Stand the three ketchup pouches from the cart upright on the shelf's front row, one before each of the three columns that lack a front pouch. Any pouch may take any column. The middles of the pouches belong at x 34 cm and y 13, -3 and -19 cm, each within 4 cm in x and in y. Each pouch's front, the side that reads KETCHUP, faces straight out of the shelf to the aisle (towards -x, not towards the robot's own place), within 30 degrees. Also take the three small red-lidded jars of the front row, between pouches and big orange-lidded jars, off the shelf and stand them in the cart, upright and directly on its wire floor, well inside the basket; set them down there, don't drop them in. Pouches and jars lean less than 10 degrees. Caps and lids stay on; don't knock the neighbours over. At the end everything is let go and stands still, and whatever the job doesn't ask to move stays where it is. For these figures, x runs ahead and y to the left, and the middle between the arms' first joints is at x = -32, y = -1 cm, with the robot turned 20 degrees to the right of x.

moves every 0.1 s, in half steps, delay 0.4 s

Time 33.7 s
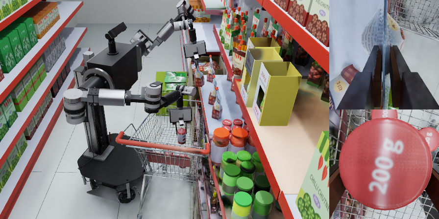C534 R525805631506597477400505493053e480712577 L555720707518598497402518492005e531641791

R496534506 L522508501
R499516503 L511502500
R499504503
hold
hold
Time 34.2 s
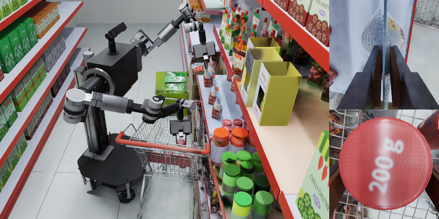C534 R525828633505597476400505499053e477731583 L570723710519598496402519495005e535646793

hold
R501510502 L502510499
R501522502 L504520499
R500536504 L504530500
R500544504 L505536502
R498534505 L503528501
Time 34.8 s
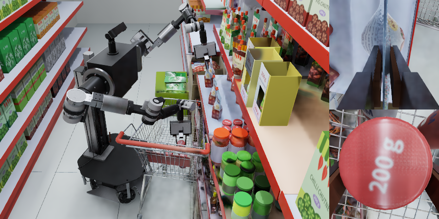C534 R526830633505597477400505499053e476735584 L571723709519598496402519495005e535646793

R498520505 L500518500
R499508503502502499514 L501508502500500500540
R498502501502502499514 L501502502500500500540
R500502500500500500505 L500500500500500500540
L500500500500500500530
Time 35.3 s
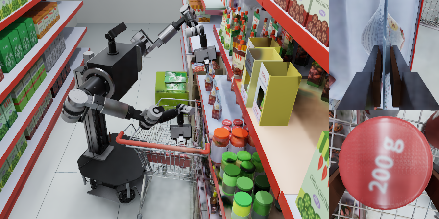C534 R526838634505597476400505498053e472744587 L572731709519598496402519495005e537649793

L500500500500500500515
hold
hold
hold
hold
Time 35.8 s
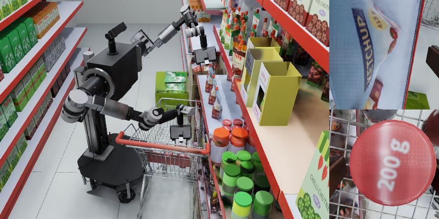C534 R526839634505597477400505499065e471746587 L572731709519598496402519495073e537649793

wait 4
R500486500 L498492501
R499474503 L498484501
R498448505 L497464499
R496424508 L496448500
R499396498500496500500 L493448503
R498372490498492501500 L487452505
R500362483497490499500 L472470517
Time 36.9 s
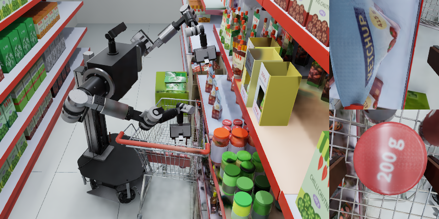C534 R525834635505597477400505499065e472744586 L571728710519598496402519495074e537648793

R499356479499488498500 L458486526
R497358469499490498500 L445494535
R496360461499490498500 L433498544
R493380436499492498500 L443498541
R492400415499496498500 L452498533
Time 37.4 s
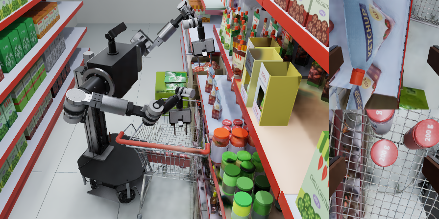C534 R523802633505597476400504492066e478729577 L566717712519598496402519495074e532644796

R495430417 L467500521
R495456423 L481500513
R495474446 L491500505
R498486467
R499492485
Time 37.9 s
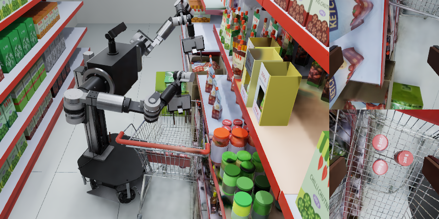C534 R521770617508597476401504485066e480713561 L551717722519598496402519495074e527642807

Re499488498
hold
hold
hold
hold
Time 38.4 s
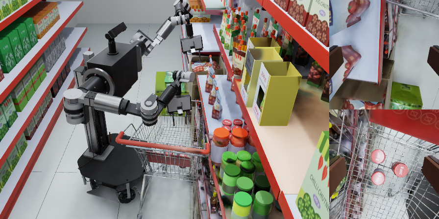C534 R520764606508597476401505485066e478709551 L550717723519598496402519495074e526642809

hold
hold
hold
hold
hold
